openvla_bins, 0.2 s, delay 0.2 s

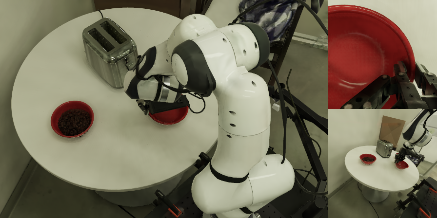R -56 11 1437, -22 58 79, -90 19 -40, 18. Camera 1295, -1 -52 -85

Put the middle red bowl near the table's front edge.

127 122 117 144 160 108 0
